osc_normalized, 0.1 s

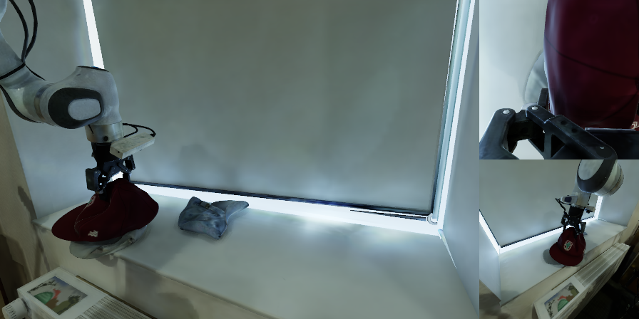R 586 103 130, 14 16 -98, -99 2 -14, 88. Camera 69 -460 362, 92 31 -23, 30 -95 -7

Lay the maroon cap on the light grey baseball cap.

[-0.001, -0.002, 0.008, 0.000, 0.000, 0.000, -1.00]
